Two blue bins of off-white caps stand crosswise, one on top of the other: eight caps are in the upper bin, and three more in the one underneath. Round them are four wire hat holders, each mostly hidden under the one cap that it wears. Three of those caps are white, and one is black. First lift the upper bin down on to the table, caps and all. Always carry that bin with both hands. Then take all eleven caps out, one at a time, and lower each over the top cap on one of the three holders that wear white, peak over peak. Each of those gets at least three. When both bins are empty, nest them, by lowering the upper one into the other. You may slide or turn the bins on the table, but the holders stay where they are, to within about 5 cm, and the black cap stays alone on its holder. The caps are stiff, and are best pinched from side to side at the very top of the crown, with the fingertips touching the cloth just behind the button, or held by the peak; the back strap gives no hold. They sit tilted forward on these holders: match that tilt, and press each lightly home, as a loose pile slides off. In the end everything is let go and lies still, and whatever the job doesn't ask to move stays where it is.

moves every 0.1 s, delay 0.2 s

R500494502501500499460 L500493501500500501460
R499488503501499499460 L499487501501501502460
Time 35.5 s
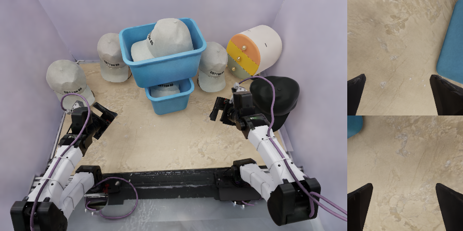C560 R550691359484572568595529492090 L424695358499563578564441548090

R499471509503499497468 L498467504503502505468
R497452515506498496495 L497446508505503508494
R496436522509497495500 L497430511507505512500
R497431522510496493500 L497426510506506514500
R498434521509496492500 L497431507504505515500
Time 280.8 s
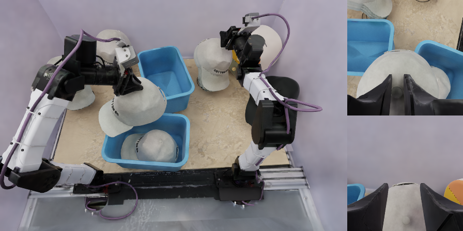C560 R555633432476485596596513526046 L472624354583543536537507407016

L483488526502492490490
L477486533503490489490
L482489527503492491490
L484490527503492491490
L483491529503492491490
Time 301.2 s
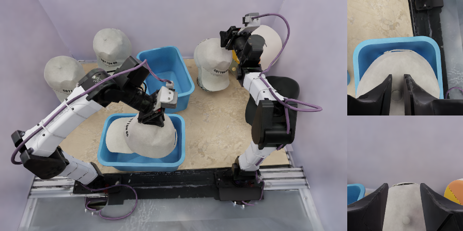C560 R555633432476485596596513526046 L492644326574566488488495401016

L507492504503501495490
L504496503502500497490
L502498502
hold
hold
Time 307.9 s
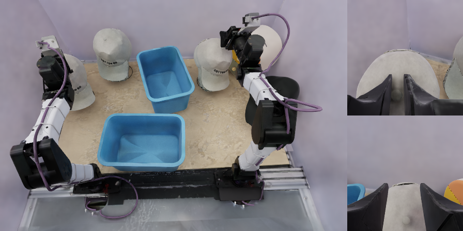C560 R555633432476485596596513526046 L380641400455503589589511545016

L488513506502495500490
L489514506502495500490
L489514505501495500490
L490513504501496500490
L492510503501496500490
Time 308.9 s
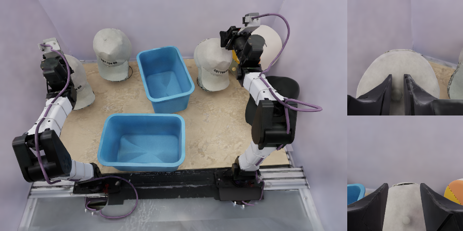C560 R555633432476485596596513526046 L377645403452501587587510548016

L496505500
L498503499
L498503499
L498503499
L499503499
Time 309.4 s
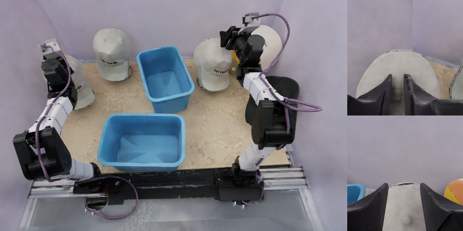C560 R555633432476485596596513526046 L376646403450501587586510549016

L499503500
L499503500
L499503500
L499503500
L499503500
L499503500
L499503500
L499503500
L500503500
L500502500499500499531
L500503500499500499531
L500503500499500499528
L500503499
L500502499
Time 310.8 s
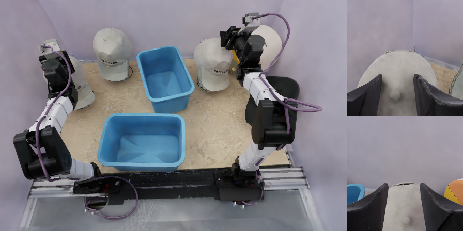C560 R555633432476485596596513526046 L376646404450500587586509550045

L500502499
L500502499
L500498499
L500494499
L500481499
L500469499
L501454499
L502438499503500501500
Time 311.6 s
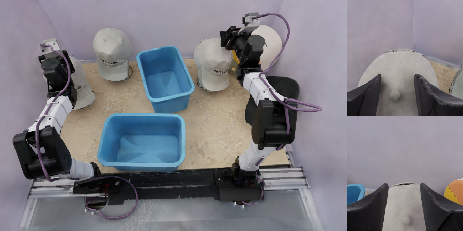C560 R555633432476485596596513526046 L376646404450503586586510550046

L503446499505501502500
L503461498505501502500
L504480497503501501500
L504481497504501501500
L504477498506501502500
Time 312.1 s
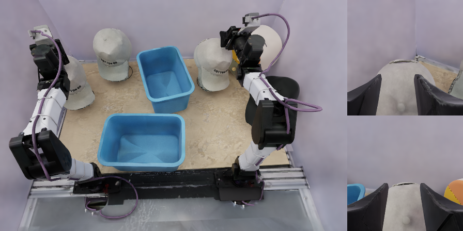C560 R555633432476485596596513526046 L375636404449506586586511550046

L504474499507501502500
L504474499507501502500
L504475499507501502500
L503480498506501502500
L502487499504501501500
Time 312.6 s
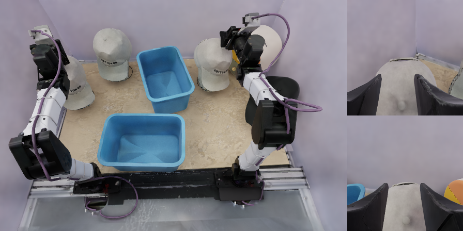C560 R555633432476485596596513526046 L375634404449505586586511550046

L500494501
hold
L500502502
L500504502
L500504502
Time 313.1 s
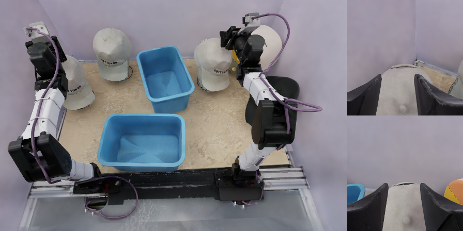C560 R555633432476485596596513526046 L375630403449501586586509551046

L500504501
L500504502
L500504502
L500504501
L500504502
L501504502
R498499498500499500500 L506504498498502500500
R496497496500498500500 L511502493498504499500
R490499492499496499500 L521504483498508499500
R484500487498494498500 L533507474497512498500
R482501485497493497500 L536510472496513498500
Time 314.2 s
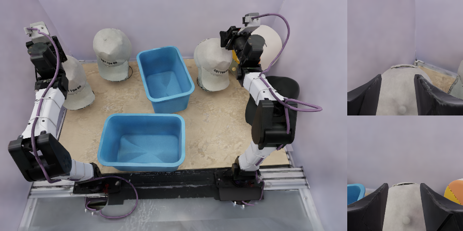C560 R555633432475485596595513527046 L376630403450501587586509550046

R476503480497491496500 L539514471496515497500
R474505477497489495500 L539520472494516496500
R472510476496489494500 L541530472492516495500
R471512475495488494500 L543530472492517495500
R470513475495488493500 L544529471492517495500
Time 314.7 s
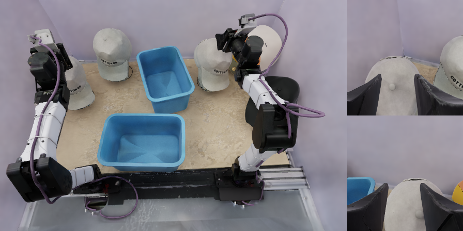C560 R548634427467488594593512534046 L388629393463500593592509537046

R471514475495488493500 L543529471492517495500
R471515475495488493500 L543530470491517495500
R471516475495488493500 L543531470491518495500
R471517475495488494500 L542533470491518495500
R471517474495488494500 L542534470491518495500
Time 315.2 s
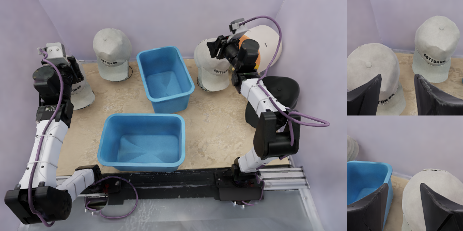C560 R537637418453495588588508547046 L405632382484504599598506516046

R472517474495488494500 L543534470490517495500
R472516474496488493500 L543534470490517496500
R472516474496488493500 L542534469490517496500
R472516474496488493500 L540536469490516496500
R472517474495488493500 L540535469490516496500
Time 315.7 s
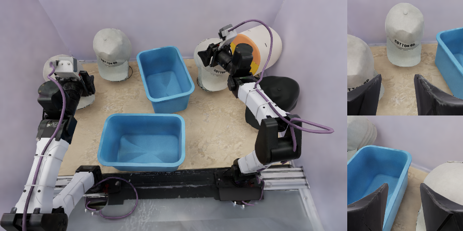C560 R528641410442501581581506558046 L419636373503506600600504497046

R481514480496491495500 L529531478490512497500
R481514480496491495500 L528530478490511497500
R480515479496491495500 L529532478490511498500
R475516476496489494500 L535534472490513497500
R481512479497491495500 L525529478491509498500
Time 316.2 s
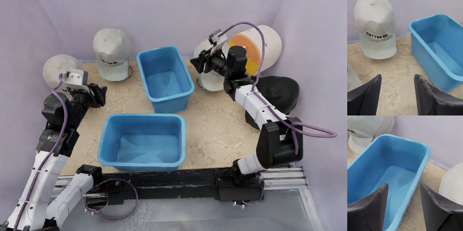C560 R520645404433507574574504567046 L432640363522509597598500478046

R482512479497491495500 L521528479492506499500
R481513478497491495500 L522530479491505499500
R476515475496489494500 L529532474491507499500
R480513479497491495500 L521528480492505500500
R482513479497491495500 L517527483492502500500
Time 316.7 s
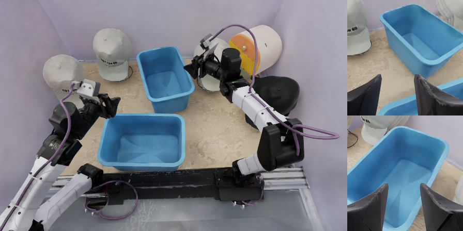C560 R512648397426512566567503574046 L446644354539511591592496461046

R481512479497491495500 L518528482492501501500
R477513475497489495500 L526530477492503500500
R482510479497491496500 L519527482493502501500
R482510479497491496500 L515526486494498501500
R481510479497491495500 L517524487495497502500
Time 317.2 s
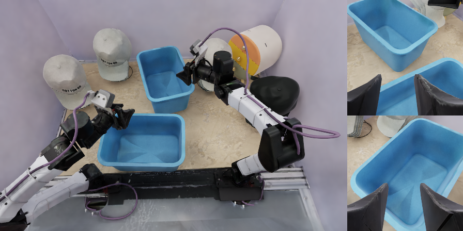C560 R504652391420517558559503581046 L459649345553514584585492448046

R476510475497489495500 L527527481494499502500
R481508480498491496500 L521524487495499502500
R482506481499491496500 L518522491496495501500
R481506482499491496500 L519519491496493500500
R475507478498489495500 L528519485496495500500
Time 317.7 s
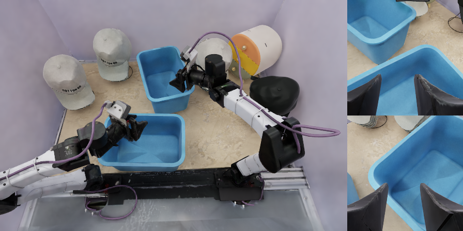C560 R497655384416522549551503586046 L470654337558519579582490443046

R480505483498491496500 L521518489497495501500
R480505484498491496500 L519514493497491501500
R479508485498490496500 L521508493498488500500
R474511481497488495500 L528506489497486499500
R467512475497486494500 L532506490497482501500
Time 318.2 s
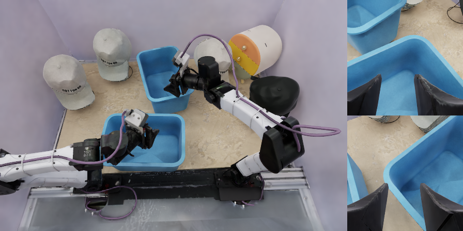C560 R490656377412526540542503591046 L481661332556525579583492444046

R465513472496485494500 L528507495497476503500
R473510478497488495500 L513505501499478503500
R473511478497487495500 L505503503500476504500
R472513477497487494500 L499506505500475506500
R475510481497488495500 L498505504500478507500
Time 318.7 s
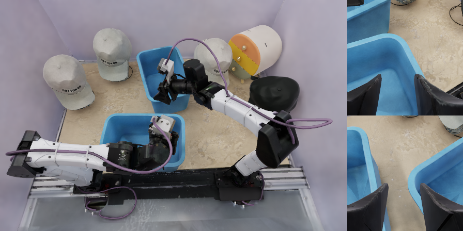C560 R479660367409532525528505596046 L499664327541532586591492460046

R474512477497487495500 L497511503500479509500
R478513480497488496500 L490512503501480511500
R477512480497489496500 L492507503502481511500
R481510483498490497500 L487506503503486510500
R485510486498492497500 L483507503502489511500
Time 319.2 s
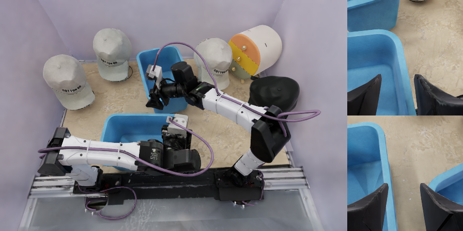C560 R471663361408537513517506598046 L507665327522537590598493480046

R489510489499493497500 L483503504502491509500
R489510490499493498500 L489500504502492508500
R489509490499493498500 L490504503502494509500
R490508491498494498500 L488505503501495510500
R490507492499494498500 L489505503501495509500
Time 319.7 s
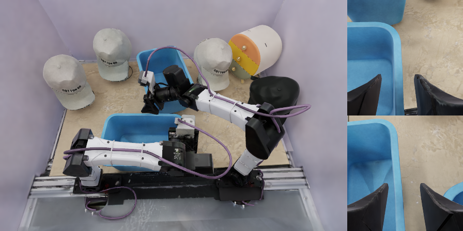C560 R466667357408539506510507599046 L510668327510541591599495491046

R490506491499494499500 L490504503500496509500
R491507491499494499500 L490504503500496509500
R493506492499494499500 L488504502500497509500
R494504494499495499500 L487502502501497508500
R495503496500496499500 L485501503502498508500
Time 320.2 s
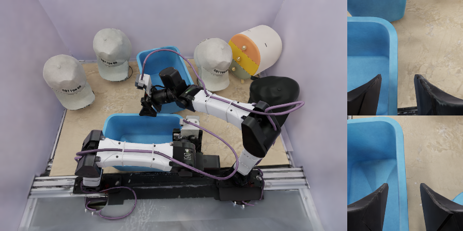C560 R464669355409541503507508599046 L512670326506543590600497495046

R496501496500496499500 L485499503502499507500
R496501496500496499500 L486499503502499507500
R497501496499497499500 L486499503502499507500
R497502496499497499500 L487499503502499507500
R499503496 L489499503502499506500
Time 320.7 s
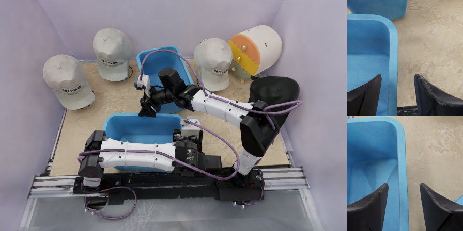C560 R463669354409541501505508600046 L511670326504544590600499496046

R500502498 L492499503502500504500
L496499503502500503500
L498499503
L499499503
L499499502
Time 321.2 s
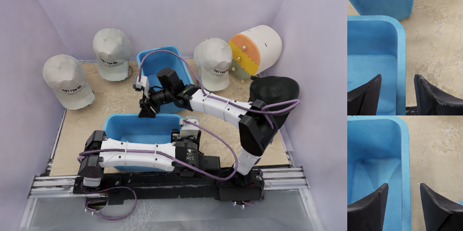C560 R462670353409542499502509600046 L509670326502544590600503496046

L500499502
hold
hold
hold
hold
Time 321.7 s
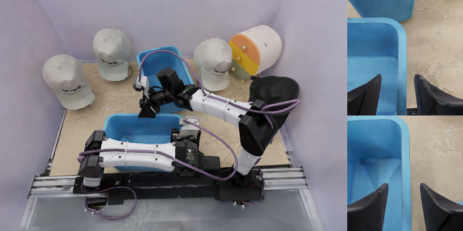C560 R462670353409542498502509600046 L508670327501543590600504497046

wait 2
R499507500 L500509493
R499514500 L500515487
R499517500500500501500 L500517485
R499522499 L500519486
R500523499 L500517486
R500521499 L499515488
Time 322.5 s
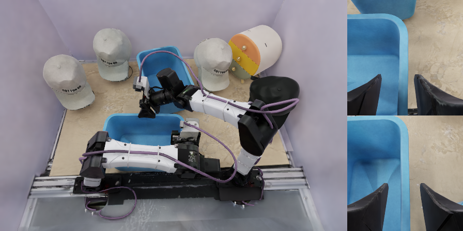C560 R462671353409541499502508600046 L508673326500543590600506497046

R500518498 L501513489500499497500
R500516498 L502512489
R500516498 L502512490
R500516498 L500511490
R500516497 L499511490
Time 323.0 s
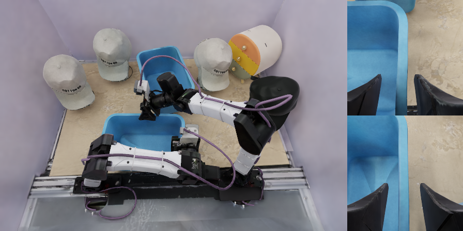C560 R462676354409541499502508600046 L508678323500542591600505498046

R501514497 L500508491
R501512497 L501506492
R501510497 L501504494
R501510496 L501503494
R502510496 L501503494
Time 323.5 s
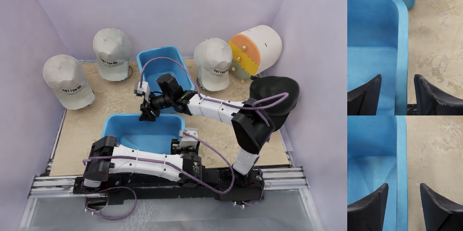C560 R461678354409541499502508600046 L508680322499542591600505498046

R502510496 L501503494
R502509496 L500503495
R500504498 L499502497
L499501499
hold
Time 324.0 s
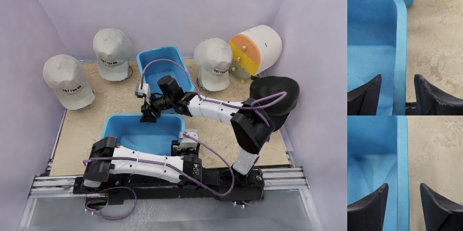C560 R462681353409542499502508600046 L508680321500542591600504498046

hold
hold
R500500499499500500460 L500500500500500501460
R500500499499500500460 L500500500500500501460
R500500500499500500467 L500500500500500501467
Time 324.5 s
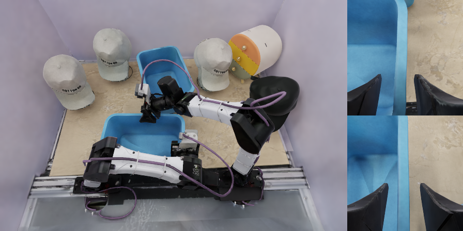C560 R462680353409541499502508600040 L508681321500542591600504498040

R504503506500503498486 L500501500499499499484
R506504509500504498486 L500502501499499499484
R506504509500504498486 L500501500499499499484
R506502509499503498490 L501499501
R507499509499503498490 L501497501
R508493512499503498490 L503491504
R508486515500503498490 L504484507
R509477519500503499490 L505476511
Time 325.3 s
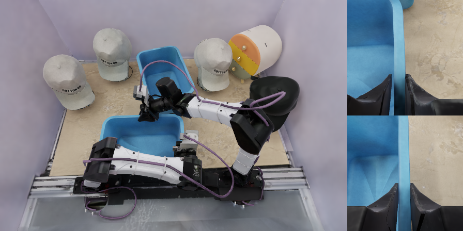C560 R460680350408539494498509600015 L508680320501541591600505497016

R508469522501503500490 L504469514
R506462524502503501490 L502466516
R504457524503502503490 L501465516
R501462519504501504490 L498473511500501502486
R499470513504501505490 L497481506500501503486
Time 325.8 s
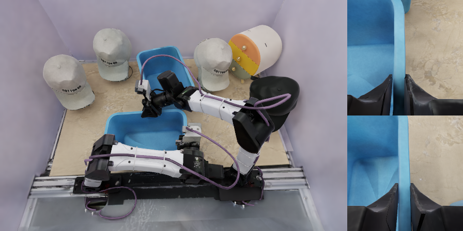C560 R464676355411545495501512599015 L512673325501542591600502498015

R498477509504501504490 L496488502500501502486
R497479509505501504490 L496490501
R497478509505501505490 L495490502501501503490
R497478509505501505490 L495490502501501503490
R497479509505500505490 L495491502501501503490
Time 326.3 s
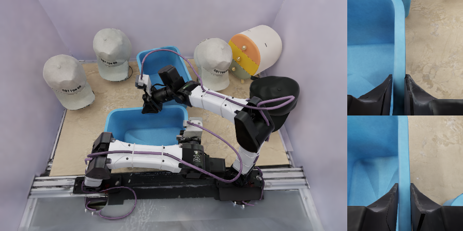C560 R465673356411545495501513599015 L512670326501543590600502498015

R497482508505500505490 L496493502
R498486507504500504490 L497495500
R499491505504501503490 L498498499
R499493504503501502490 L498498499
R499494504503501502490 L498499499
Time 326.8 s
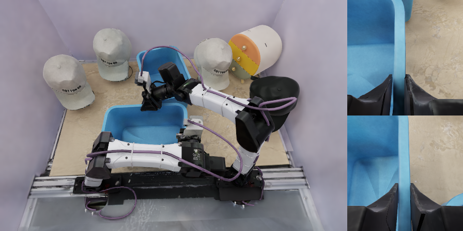C560 R464670357410543495501512599015 L511669327500541591600504498015

R499494503503500502490 L498499499
R499494503503500502490
R500495503503500501490
R500496502
R500496502
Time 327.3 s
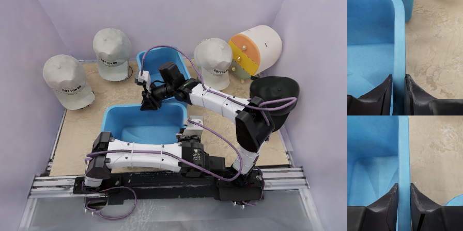C560 R464669358409542495500512599015 L511669327500541591600506498015

R500496502
R500496502
R500496502
R500498502
R501498502
L501503500
L501502500
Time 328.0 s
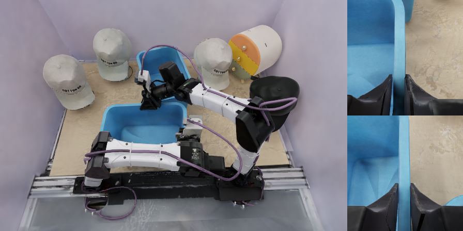C560 R463669358409541495500511599015 L511668327500541591600505498015

L501502499
L501502499
R502496501501502500490 L501499497499501499490
R503492501501503500490 L500495497499502499490
R506482502501506500490 L499486492500505500490
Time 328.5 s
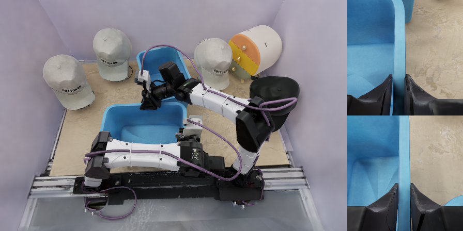C560 R463668358409541496500510599015 L511668327500541591600505498015

R509473502500509501490 L498477489500508501490
R513461503499513501490 L495464484501513502490
R516453504498517500490 L494455480501516503490
R519449506497520500490 L493448480501519503490
R520449507495522499490 L492446481502520503490
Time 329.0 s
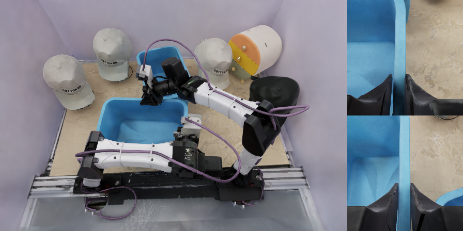C560 R465659359408538504506505600015 L510660325507540591599504491015

R522454510494523499490 L493447485501521503490
R522458512493523498490 L492448488501522503490
R523463518492524498490 L492452495500522503490
R523466523491524498490 L492454500500522503490
R522475530491523499490 L492461511501521503490
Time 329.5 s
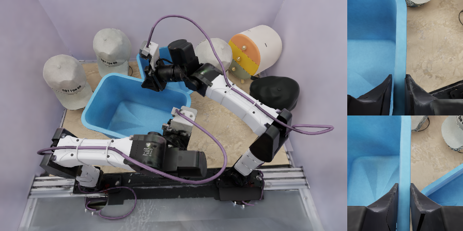C560 R471635364410535527529502596015 L505640319528540587594505467016

R519485537490521499490 L492469518500521504490
R512499532490516499490 L496482518500516504490
R513503534491515499490 L498487522502515504490
R515503535492515500490 L499491524504515504490
R512505532493513500490 L500494522504513504490
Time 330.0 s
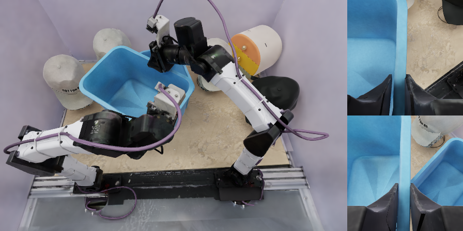C560 R478621375420535548553504585015 L499626323549542576583503445016

R514506534494514502490 L500497526506514505490
R517507536496515502490 L501500528507515505490
R514508533496513502490 L501502525507514505490
R515508536498514503490 L502504529508514505490
R516509538499515504490 L502506532509514505490
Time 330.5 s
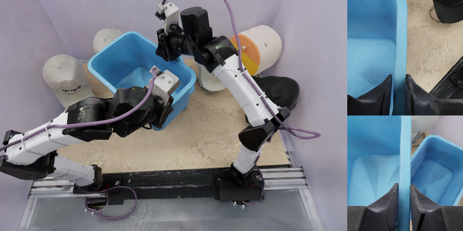C560 R486619386429535561566504575015 L497624332562541567572504431016

R514509535499513504490 L503507529509512505490
R513510538500513505490 L502509534510513505490
R513512541501514505490 L501510538510513505490
R509513538501512505490 L500510534508511504490
R510513542501513506490 L500510538508512504490
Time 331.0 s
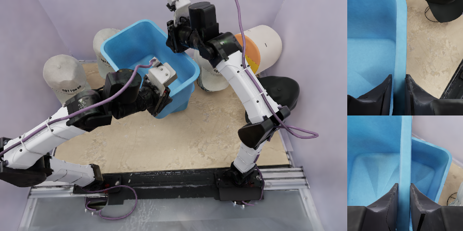C560 R496617398441532574579501562015 L497626342573538557558510419016

R512513545501515506490 L499510542509513504490
R510512541501513506490 L501509538508511504490
R511512544502514506490 L501508542508512504490
R513508542502514506490 L501506541508512503490
R513505543503515506490 L500504543508513502490
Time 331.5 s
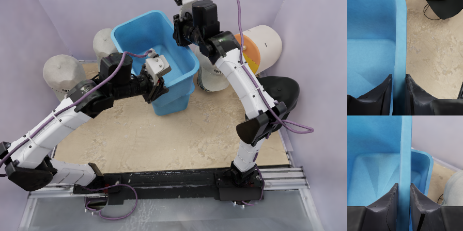C560 R501620409452530582586501550015 L494629354580538547545515412015

R510502540504514506490 L500501540508511502490
R507499534504512506490 L500498534508509502490
R505496529504511506490 L501496529507508501490
R502497526504509507490 L500495526507506501490
R501500524503508507490 L500497523506505501490
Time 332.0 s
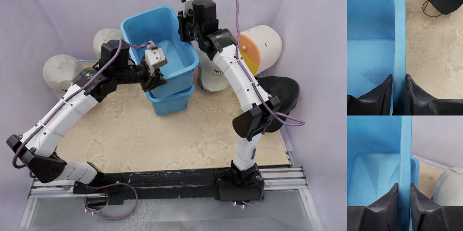C560 R506621419463528588592500539015 L492632365585537538533518407015

R500503523502507506490 L501498521505504501490
R499503523502507506490 L500498521505504501490
R498502523502507506490 L500497521505504501490
R500504522502507506490 L501498520504504501490
R499505520501506506490 L502498517504503501490
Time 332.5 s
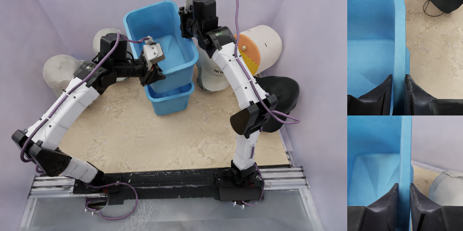C560 R508620422467526591594500534015 L491632370586537534528520406015

R498506517501505506490 L503499513504502501490
R496505516501504506490 L502499512504501501490
R496505514501504506490 L502498510504501501490
R496505514501504506490 L502498510503501500490
R496506514501504506490 L502498510503501500490
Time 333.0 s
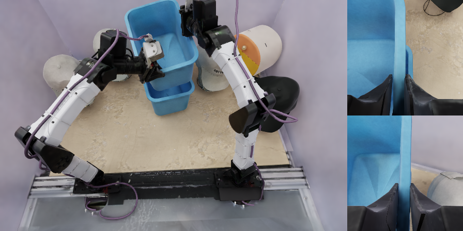C560 R508620424468526591595500533015 L491632371587537533527521406015

R496505514501504505490 L503498509503501500490
R496503511501503505490 L503497507503501500490
R497500506501502504490 L503496503503501499490
R498496502502501503490 L503494500503502499490
R499495500 L502493499504501498490
